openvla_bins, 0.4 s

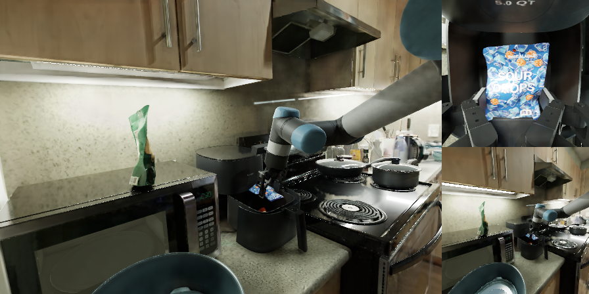R 174 161 777, -12 93 35, 78 -13 61, 68. Camera 450, -5 -99 -14

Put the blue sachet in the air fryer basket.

128 147 131 128 128 128 85
